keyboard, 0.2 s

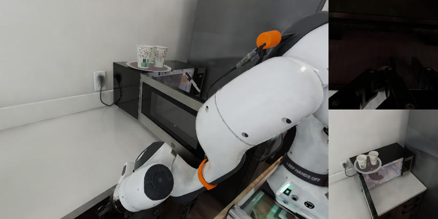R -126 558 366, -43 82 38, -65 1 -76, 28. Camera 489, 5 42 91, 99 -12 0

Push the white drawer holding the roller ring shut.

-
